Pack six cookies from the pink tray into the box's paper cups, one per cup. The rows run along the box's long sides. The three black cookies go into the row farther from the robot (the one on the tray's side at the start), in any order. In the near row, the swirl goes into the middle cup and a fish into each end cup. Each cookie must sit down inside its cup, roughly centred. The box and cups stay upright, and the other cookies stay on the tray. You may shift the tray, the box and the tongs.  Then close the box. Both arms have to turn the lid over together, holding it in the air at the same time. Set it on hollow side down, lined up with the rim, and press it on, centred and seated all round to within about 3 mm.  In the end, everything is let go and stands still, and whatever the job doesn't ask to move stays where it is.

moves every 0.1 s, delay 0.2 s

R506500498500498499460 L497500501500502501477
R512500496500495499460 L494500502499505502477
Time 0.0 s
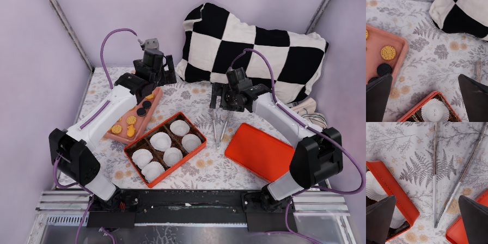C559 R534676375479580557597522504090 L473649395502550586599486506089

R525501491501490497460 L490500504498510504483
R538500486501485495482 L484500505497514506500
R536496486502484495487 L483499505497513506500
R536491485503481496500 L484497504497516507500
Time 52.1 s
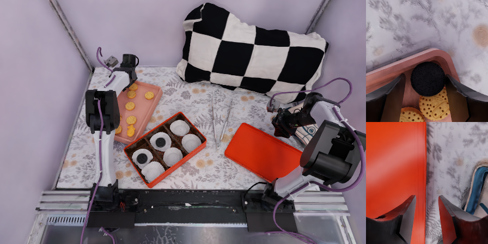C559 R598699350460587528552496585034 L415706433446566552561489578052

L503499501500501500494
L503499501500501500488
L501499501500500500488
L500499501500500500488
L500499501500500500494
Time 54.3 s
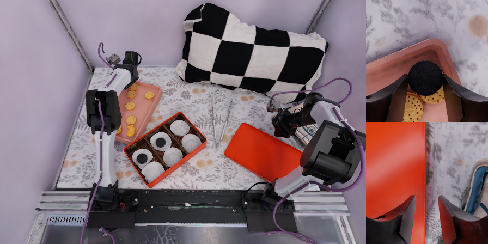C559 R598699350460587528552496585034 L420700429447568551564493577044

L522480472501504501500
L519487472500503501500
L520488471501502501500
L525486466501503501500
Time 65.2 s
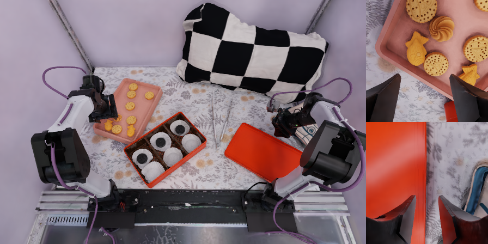C559 R598699350460587528552496585034 L408692369481590538595507529065

L498508507498504496500
L498509507498503496500
L498511507498503495500
L497512507498502495500
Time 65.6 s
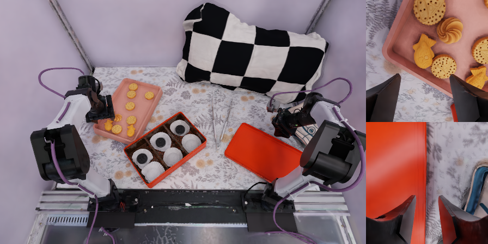C559 R598699350460587528552496585034 L405693369483591537596508527065

L497512507498502495500
L499509507499502496500
L501507508500502496500
L502505509500502496500
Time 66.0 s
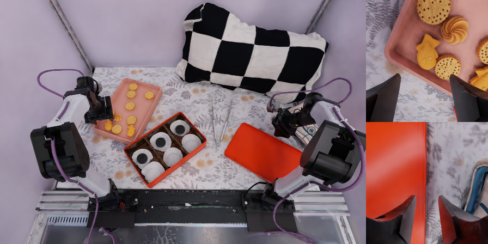C559 R598699350460587528552496585034 L404695369483592535596507526065

L502506509500502496500
L502505509500501496500
L502506508500501496500
L502505507500501496500
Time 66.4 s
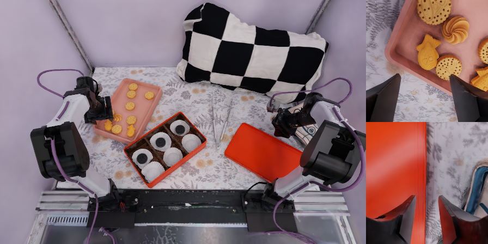C559 R598699350460587528552496585034 L404695369484592535596507525065

L502503504
L501500504
L500499503
L500499502
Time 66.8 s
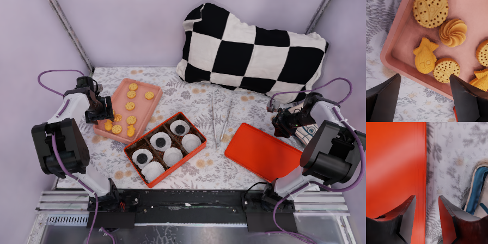C559 R598699350460587528552496585034 L404697370487593534597504525065

hold
hold
hold
hold
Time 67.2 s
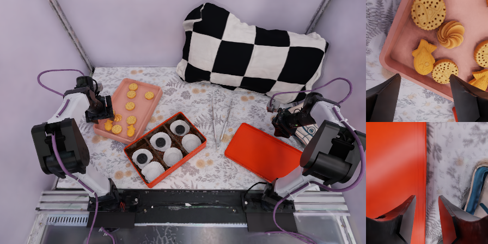C559 R598699350460587528552496585034 L404697371488593535597503524065

L499501500500496501494
L499502500500492501494
L498505500500485501488
L497507499500478500491
L498512499499476500493
L498516497499476500500
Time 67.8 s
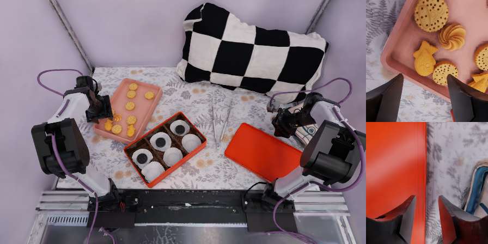C559 R598699350460587528552496585034 L403697372485592536595503532053

L499522496498482500500
L501524495498488500500
L503522494497493500500
L503521493497496501500
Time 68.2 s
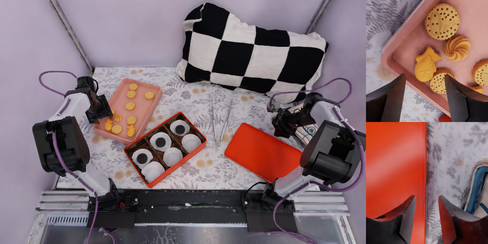C559 R598699350460587528552496585034 L402700372480592533588502548051

L503519494498497501500
L504519493498497501500
L504520493497497501500
L504516493497498501500
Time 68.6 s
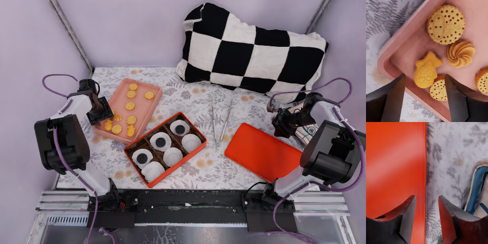C559 R598699350460587528552496585034 L402703372479592533587502549051

L504516493497498501500
L504517492497498501500
L504516492497498501500
L504515491497498501500
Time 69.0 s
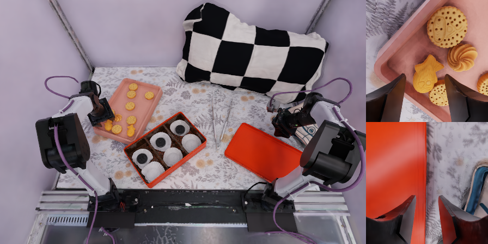C559 R598699350460587528552496585034 L402705373479592533587502549051

L504512491497498500500
L504510491497498500500
L504509491497498500500
L504509491497498500500
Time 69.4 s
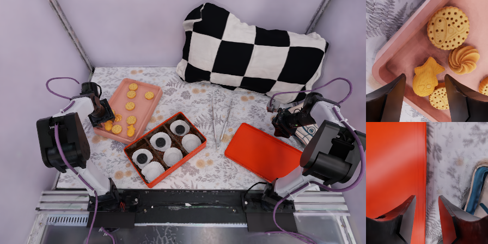C559 R598699350460587528552496585034 L402707373479592534587502549051

L504508492497498501500
L503505495
L501502498
hold
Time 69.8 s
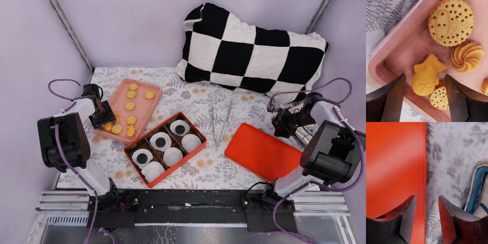C559 R598699350460587528552496585034 L403709371478593531586503550051

hold
hold
hold
hold
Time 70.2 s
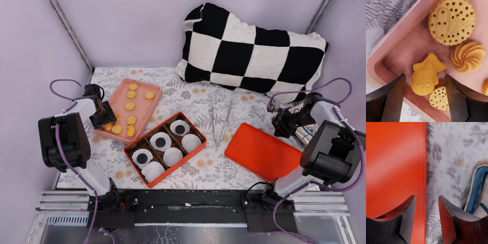C559 R598699350460587528552496585034 L403709370477592531586504551051

L499500499500500499494
L499499499500500499494
L499499499500500499488
L500499500500501499488
L500499500500501499488
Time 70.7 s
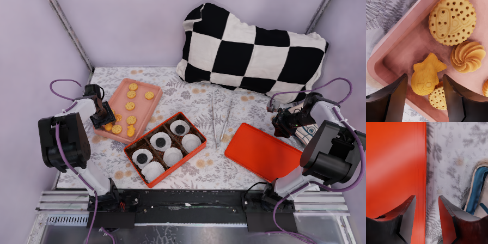C559 R598699350460587528552496585034 L403709370477592531586504551045

L501499500500501500488
L500499500500501500488
L500499500500501500494
L500495499500501500494
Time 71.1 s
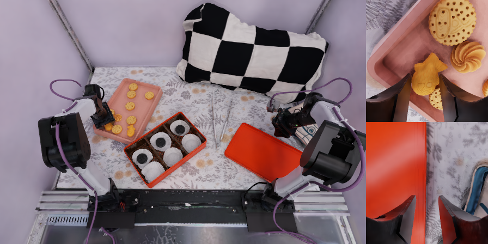C559 R598699350460587528552496585034 L403709370477592531586504551036

L500491500500501500494
L502477498500500500504
L503463496
L513450487500498500500
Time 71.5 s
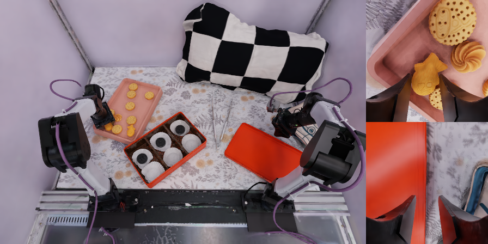C559 R598699350460587528552496585034 L403709370477593530586504551036

L521441481502497500500
L529450471502495500500
L535464466501494500500
L534478463499493500500
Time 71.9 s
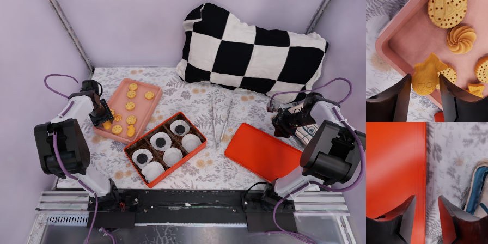C559 R598699350460587528552496585034 L406698367478593530586504552036

L523491468497493500500
L521497467496493500500
L522498467498492501500
L529497462498492501500
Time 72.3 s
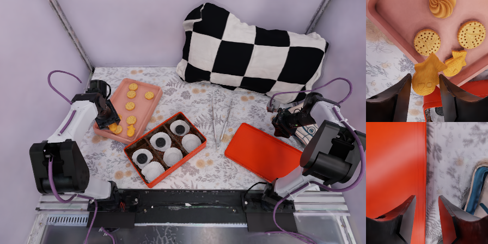C559 R598699350460587528552496585034 L416691359478592531585502553036

L523495469500493501500
L520494471500492501500
L520498469499491501500
L525500462498491502500
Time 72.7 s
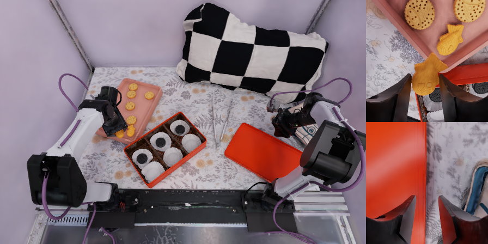C559 R598699350460587528552496585034 L426690350478593530583501556036

L520499469499493501500
L518498469499491502500
L517498468499490502500
L523500463499490502500
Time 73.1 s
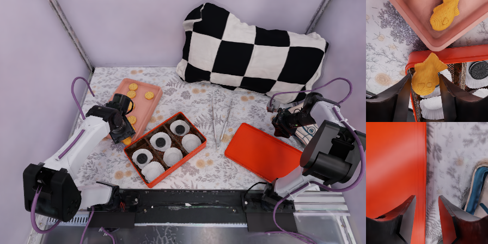C559 R598699350460587528552496585034 L435690342478593529581501558036

L516500469499492502500
L514500469499490502500
L514501468499489503500
L519502463499490504500
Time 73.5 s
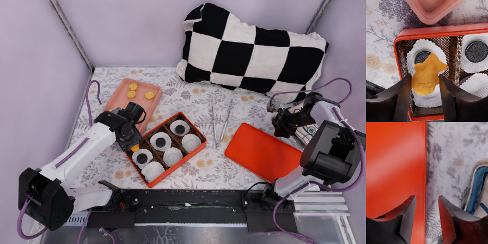C559 R598699350460587528552496585034 L444690334478593529580500560036

L522503459499491504500
L519504460499489504500
L513504466499488504500
L509511470499487505500
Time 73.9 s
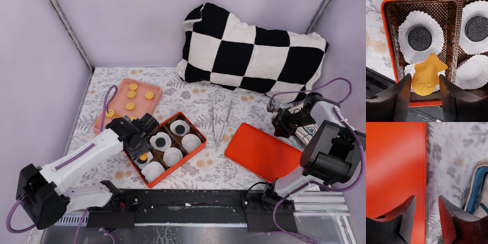C559 R598699350460587528552496585034 L455691323478594527579500561036

L508516473500487505500
L504523479500489505500
L499527485500490505500
L494520494501492504500
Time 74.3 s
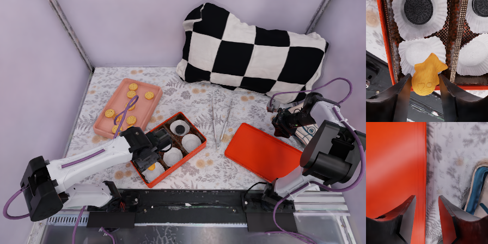C559 R598699350460587528552496585034 L461694315477594525576502565036

L496518499502494503500
L498517501503496501500
L497515501502498502500
L496515501502498502500
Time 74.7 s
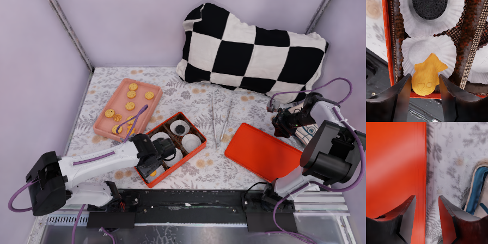C559 R598699350460587528552496585034 L461702312473594522571504570036

L497512502502499502500
L497512501502499502500
L496509501501499503500
L496508501501499503500
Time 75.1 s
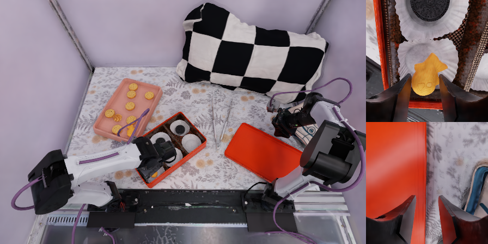C559 R598699350460587528552496585034 L461706312473594522570504571036

L495508500501499503500
L494508499501499503500
L493507499501499503500
L494506500501500503500
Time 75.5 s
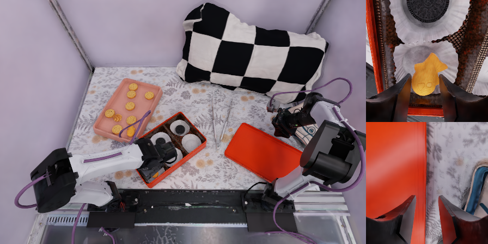C559 R598699350460587528552496585034 L461708312473594522570503571036

L494504500501500503500
L494503499501500503500
L494502499501500504500
L493501499501500504500
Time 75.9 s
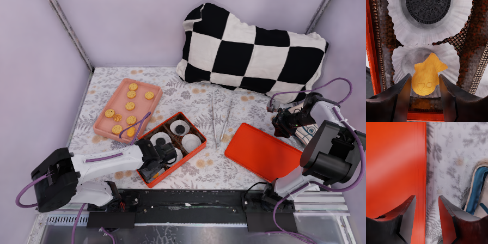C559 R598699350460587528552496585034 L461710312474594523570502571036

L493501499501500504500
L493500499501499504500
L493500499501499504500
L493500499500499504500
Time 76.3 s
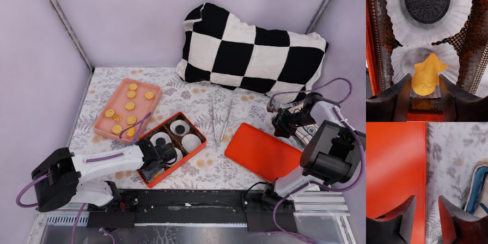C559 R598699350460587528552496585034 L461710312474594523570502571036

L493500498500500503500
L494500498
L496500498
L498499499
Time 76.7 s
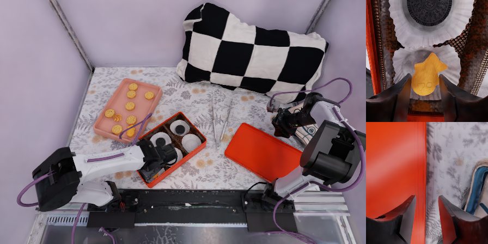C559 R598699350460587528552496585034 L461710313472593524570503571036

hold
hold
hold
hold
